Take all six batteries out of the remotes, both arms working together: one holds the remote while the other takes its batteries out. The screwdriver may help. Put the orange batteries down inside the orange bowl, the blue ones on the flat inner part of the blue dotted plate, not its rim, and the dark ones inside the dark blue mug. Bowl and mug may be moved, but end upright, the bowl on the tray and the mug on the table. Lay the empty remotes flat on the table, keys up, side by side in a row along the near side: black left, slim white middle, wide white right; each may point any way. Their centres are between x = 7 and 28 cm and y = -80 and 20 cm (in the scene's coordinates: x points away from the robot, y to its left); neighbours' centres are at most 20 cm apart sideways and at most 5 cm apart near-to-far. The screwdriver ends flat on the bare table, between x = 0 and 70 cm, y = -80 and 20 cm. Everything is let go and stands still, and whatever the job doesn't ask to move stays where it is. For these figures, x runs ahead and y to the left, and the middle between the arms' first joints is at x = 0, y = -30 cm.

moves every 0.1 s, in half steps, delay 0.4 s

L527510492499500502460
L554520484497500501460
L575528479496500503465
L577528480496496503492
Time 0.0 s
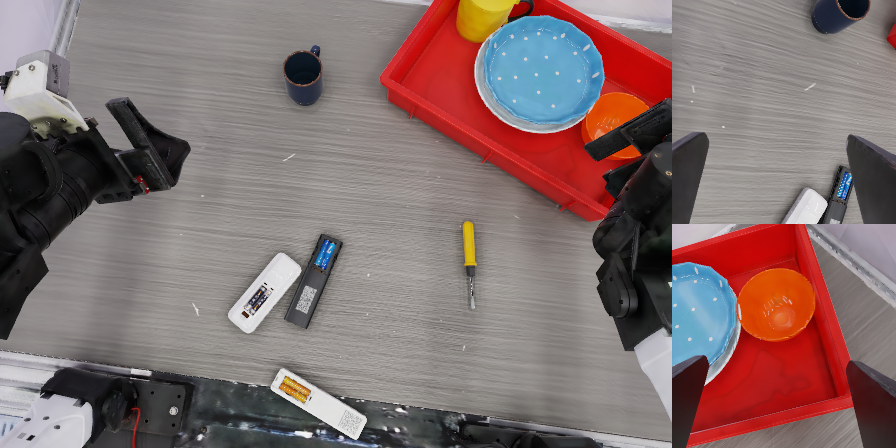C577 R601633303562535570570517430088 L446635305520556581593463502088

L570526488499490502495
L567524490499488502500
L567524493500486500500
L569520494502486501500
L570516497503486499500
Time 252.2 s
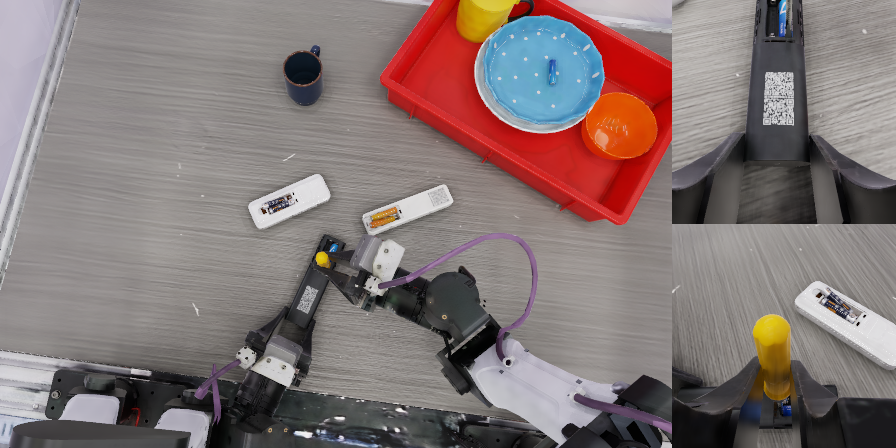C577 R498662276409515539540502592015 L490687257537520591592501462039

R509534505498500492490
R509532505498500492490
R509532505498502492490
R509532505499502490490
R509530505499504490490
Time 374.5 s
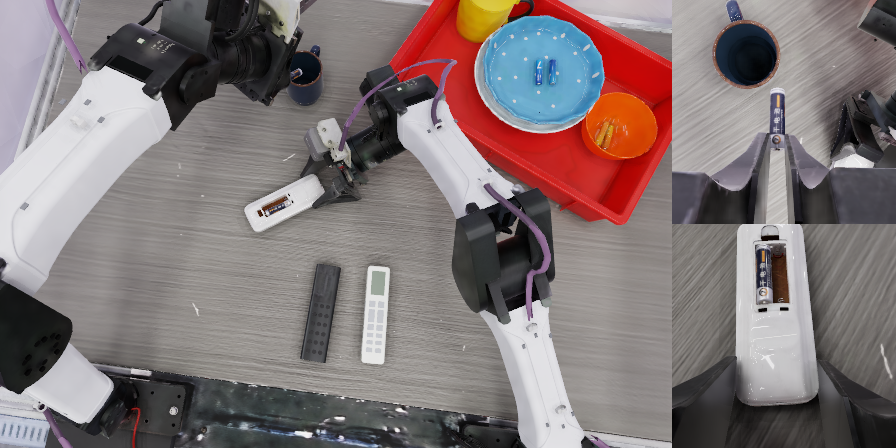C577 R490684308416536460457500590049 L485649338544572553578499437009

R507504499499500493490 L503530524488480509493
R507504499499500493490 L505532525491482509493
R507504499499500493490 L503534515490484510493
R507506499499500493490 L501532510490484510493
R507504499499500493490 L502528513491486509493
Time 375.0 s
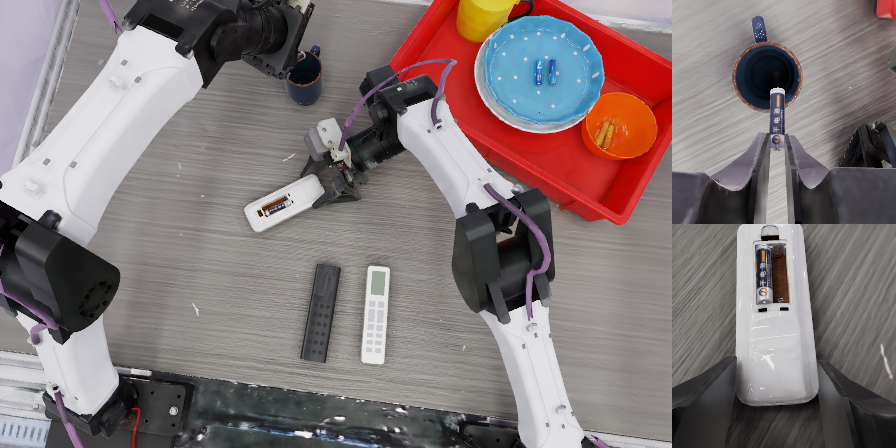C577 R490684308416536460457500590049 L486651346535577553584499446009

R507504499499500493490 L502528513492486507493
R507506499499500493490 L501530512492486507493
R507504499499500493490 L497530505492488507493
R507504499499500493490 L497528501493488508493
R507504499499500493490 L496524498494490506493
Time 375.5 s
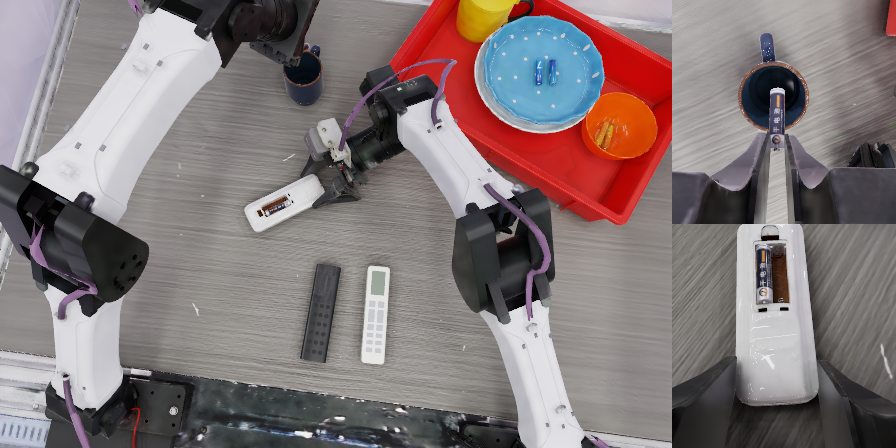C577 R490684308416536460457500590049 L488652350531579553587500450008

R507506499499500493490 L498522499497492505493
R507504499499500493490 L500520500497492505493
R507506499499500493490 L500520500497492505493
R507504499499500493490 L500520500497494505493
R507504499499500493490 L500518500496496503493
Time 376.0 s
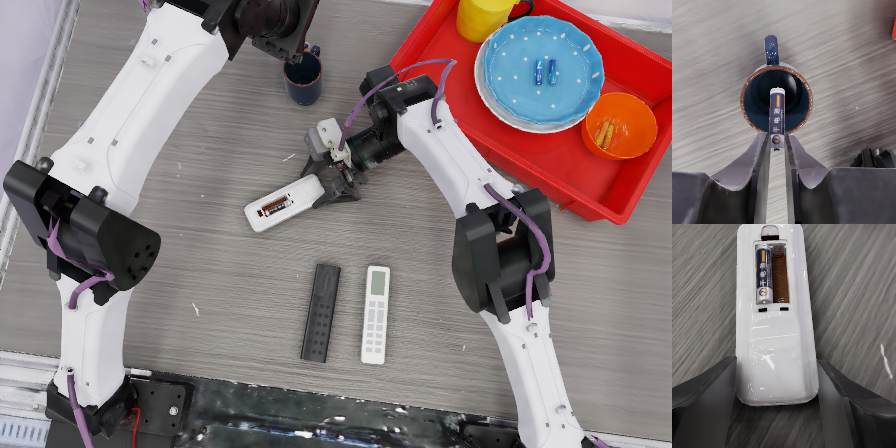C577 R490684308416536460457500590049 L488653351528581552588500452008

R507504499499500493490 L499508502
R507506499499500493490 L499498502
R507506499499500493490 L498492504
R507506499499500493490 L499492502
R507504499499500493490 L499494502
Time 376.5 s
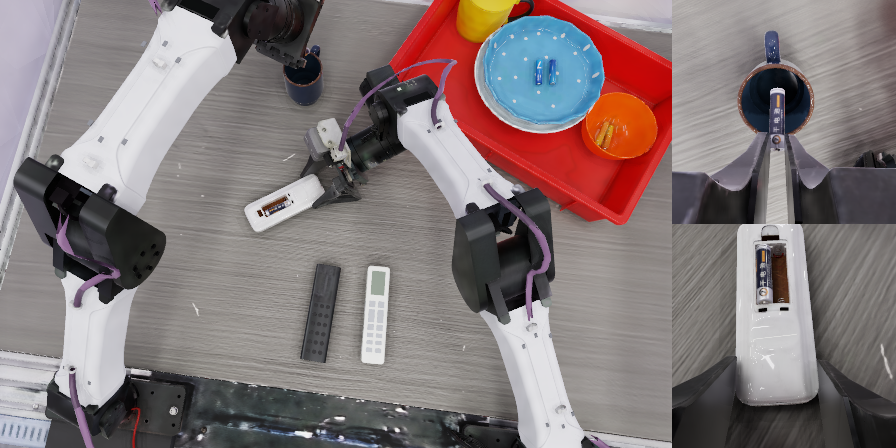C577 R490684308416536460457500590049 L488657351525582551589501455008

R507504499499500493490 L500494500
R507506499499500493490
R507504499499500493490
R507506499499500493490
R507504499499500493490 L498514499499500502493
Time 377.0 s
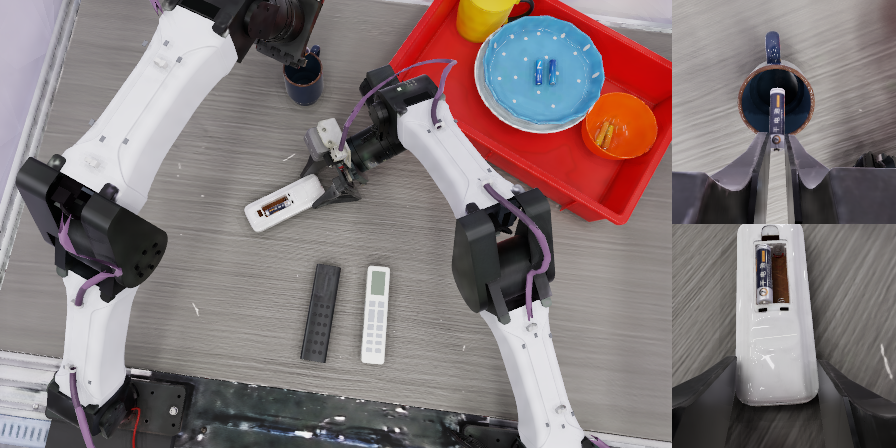C577 R490684308416536460457500590049 L488656351525582551589501455008

R507504499499500493490 L498530499496500503493
R507504499499500493490 L498546499493500505493
R507504499499500493490 L497560501491500504493
R506504501499500493490 L499564502490500506493
R507504499499500493490 L498568504490500506493
R507506499499500493490 L503562504490500506493
R507504499499500493490 L502554505493500505493
R507504499499500493490 L503544506494500503493
R507504499499500493490 L502536505
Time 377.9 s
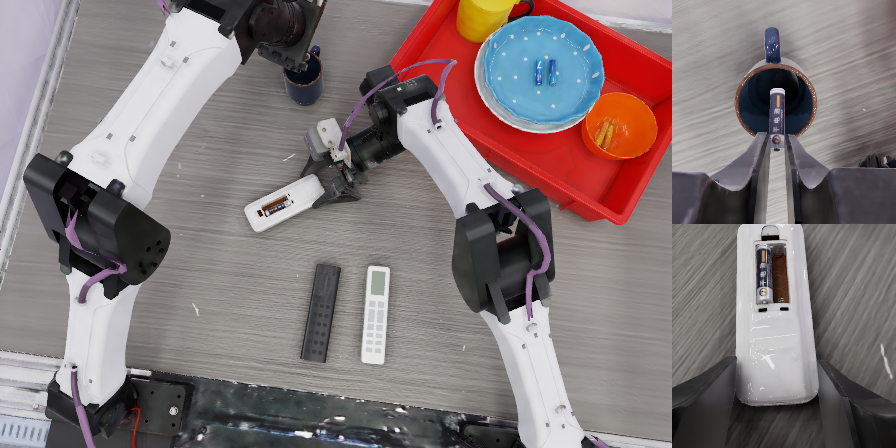C577 R490684308416536460457500590049 L488661351524584549589501455009

R507506499499500493490 L501528507
R506504501499500493490 L502528505
R507506499499500493490 L502528505
R507504499499500493490 L503532506
R506504501499500493490 L502532505
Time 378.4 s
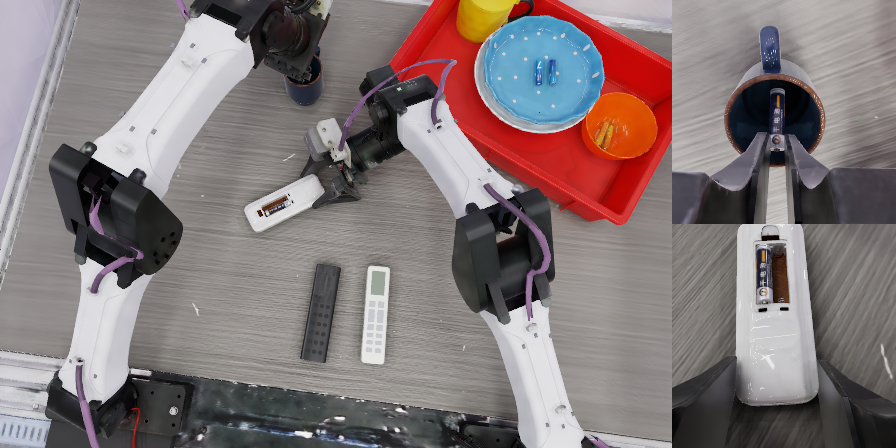C577 R490684308416536460457500590049 L488669352522587545589501455009

R507504499499500493490 L501534503
R507504499499500493490 L500534500496500503514
R506504501499500493490 L499534497496500503508
R506504501499500493490 L499530497496500503506
R507506499499500493490 L498518499
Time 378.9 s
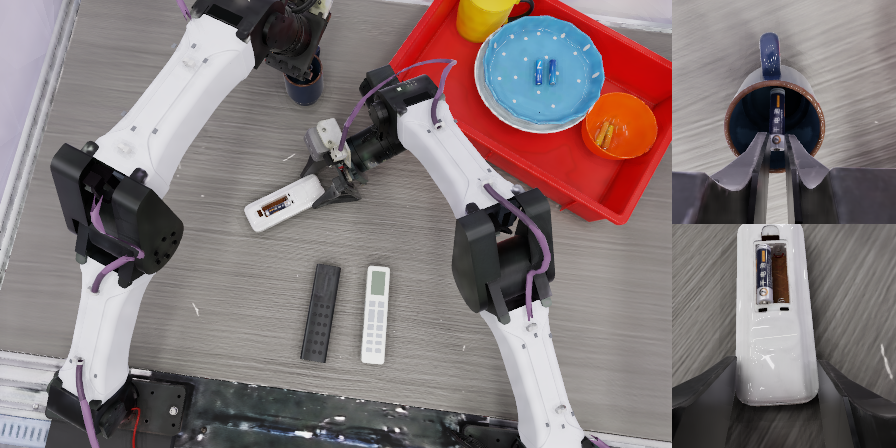C577 R490684308416536460457500590049 L488669352522586546589501455009

R506506501499500493490 L500504504
R506504501501500494490 L501496503
R506504501 L500494500
R506504501 L500494500
R506504501 L500494500
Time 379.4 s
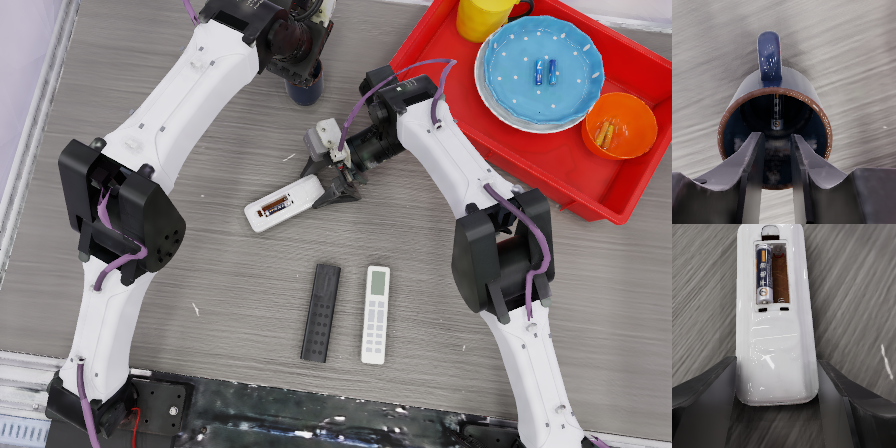C577 R490684308416536459456500590049 L488674352521587544590501455016

R506504501 L498480495
R506504501 L495464488504500497500
R506504501 L490446481509500496500
R506504501 L486426472515500492500
R506504501 L473412454520506488500
R506504501 L466402445527510483500
R506504501 L476412464527510483500
